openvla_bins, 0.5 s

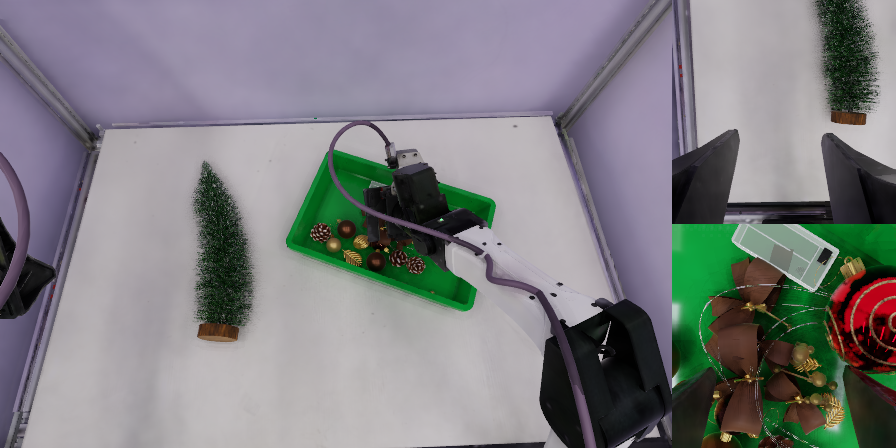R 117 -7 781, -16 -24 96, 98 -14 13, 87. L -352 49 417, -2 -35 94, 100 -1 1, 59. Camera 758, 0 -41 -91

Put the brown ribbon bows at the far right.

128 128 128 128 128 128 255 128 128 128 128 128 128 170
